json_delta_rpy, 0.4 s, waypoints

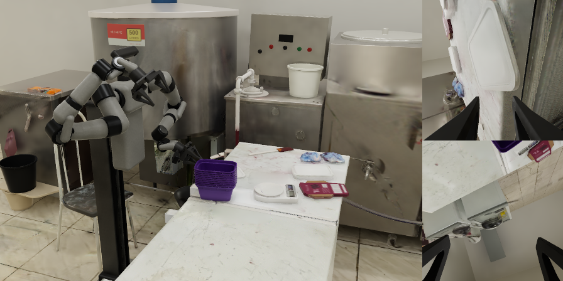R 328 -243 443, 76 2 -65, 30 88 37, 89. L 347 98 48, 89 0 -46, -46 0 -89, 33. Base. Camera 1030 -1626 830, -32 88 -34, 94 34 0

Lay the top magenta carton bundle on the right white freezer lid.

{"right": {"position": {"x": 0.0, "y": 0.0, "z": -0.2}, "rotation": {"roll": 0.0, "pitch": -0.1, "yaw": 0.0}}, "left": {"position": {"x": -5.5, "y": 7.3, "z": -44.9}, "rotation": {"roll": 1.4, "pitch": -9.5, "yaw": 0.3}, "grip": 0.38}}
